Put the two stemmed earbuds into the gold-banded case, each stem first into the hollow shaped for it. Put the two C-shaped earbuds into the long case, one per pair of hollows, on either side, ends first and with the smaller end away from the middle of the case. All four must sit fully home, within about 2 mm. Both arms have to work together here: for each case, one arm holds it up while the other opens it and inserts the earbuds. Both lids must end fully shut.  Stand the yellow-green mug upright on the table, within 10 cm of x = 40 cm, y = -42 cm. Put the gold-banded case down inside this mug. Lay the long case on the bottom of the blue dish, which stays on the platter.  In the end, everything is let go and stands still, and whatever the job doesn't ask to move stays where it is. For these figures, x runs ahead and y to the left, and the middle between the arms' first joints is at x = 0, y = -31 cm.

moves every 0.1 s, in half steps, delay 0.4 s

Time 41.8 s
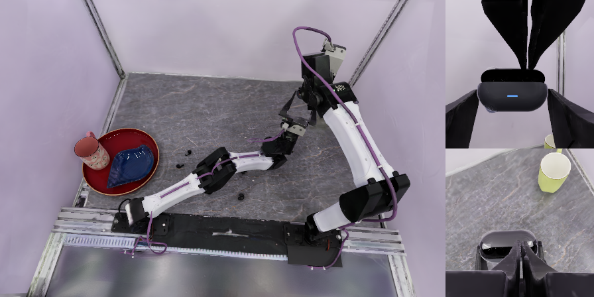C560 R575652396541547578588502453000 L571659394529426561590500457068

R475462479498494502500 L511514506495498507490
R478480484496494501500 L513518512493498508490
R485500489494496501500 L511518514494498510490
R486500493 L512522516492498510490
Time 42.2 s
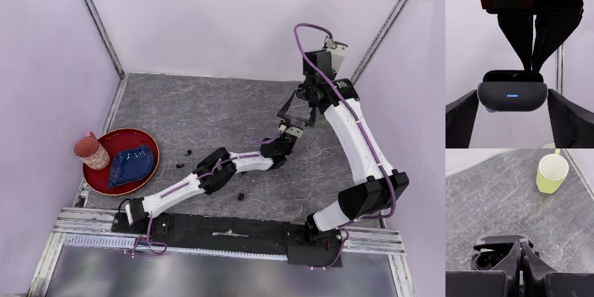C560 R576649396541548577588501453000 L570656392526422557590497456068

R485496495 L512526516492498510490
R485494497 L507524513493498508490
R485494499 L503520512495498505490
R490494500 L498516509
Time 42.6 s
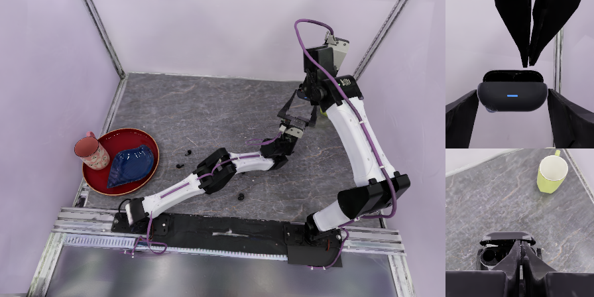C560 R575646394540549578589500454000 L570655391526422557589497455068

R494498499 L497514507
L497510505
L496502501
hold
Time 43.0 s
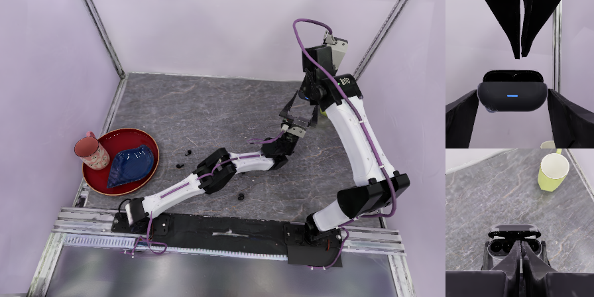C560 R574646394539550577589500455000 L572657392529424558589499455068

L498496498
L496492499
L496492499
L498492498
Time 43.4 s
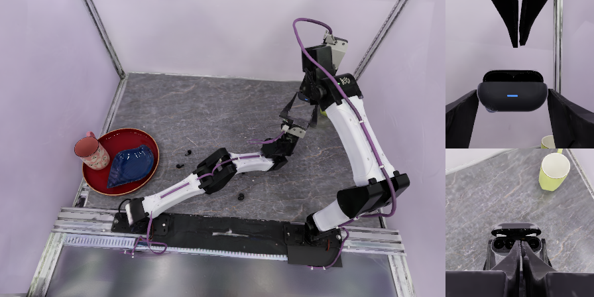C560 R573646394539550577589501455000 L572659393530425560590500456068

L497492497
L497492497
L498492498
L496492499
L498492498
L498492498
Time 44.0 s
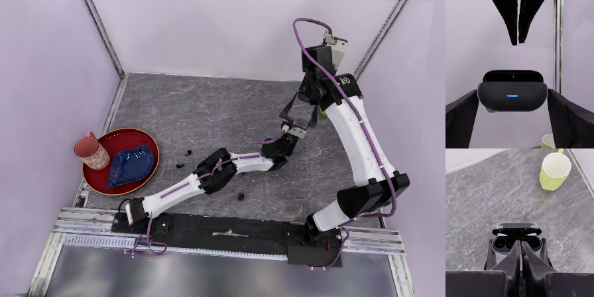C560 R573646394539550578589501455000 L572659393530426560590500456068

L498494498
L498494498
L498494498
L500496498
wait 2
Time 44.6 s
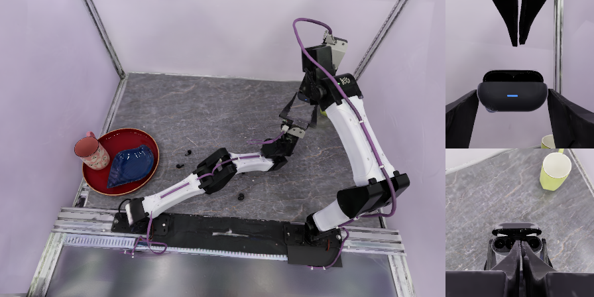C560 R573646394538550578589501455000 L572659393529425560590500456068

R499498488500502498540 L501508522501520494490
R497496476498502498540 L502522545503542487490
R493496457490500494534 L489536578503558487490
R496492435485498489500 L475556610502566489490
R493494422478488482500 L448566634500556498490
R490490416472478477500 L435576641497544507490
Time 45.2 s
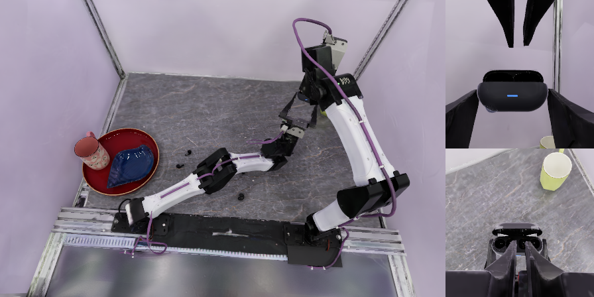C560 R572646394538550578590501456023 L572659393530424558588498453068

R476510417462464476500 L424556629499530513490
R462534420451452474500 L419538618499522515490
R439576425437440475500 L414528611500512516490
R421604431429434477500 L406516611498506517490
